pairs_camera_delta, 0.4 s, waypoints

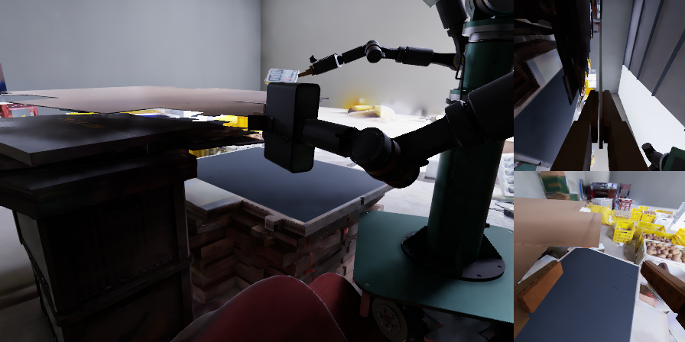R 192 -400 1309, -88 24 42, 34 -31 89, 72. L 4 -108 627, -49 -28 82, 4 -95 -31, 2. Camera 735, 0 -96 -29

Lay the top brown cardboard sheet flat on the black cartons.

R: position x=+0 y=+0 z=+0 | L: position x=-43 y=+35 z=-121 rotation rx=+0.6 ry=-12.4 rz=-5.0 grip=-2
